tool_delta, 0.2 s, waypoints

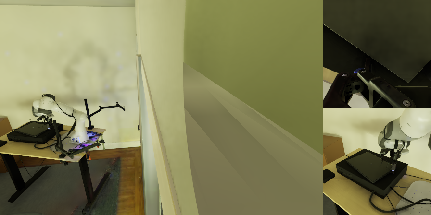R -1412 1151 1910, -5 100 -6, -28 4 96, 75. Camera 1154, 0 41 91, 100 0 0

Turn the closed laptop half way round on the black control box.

R504489485506502497501
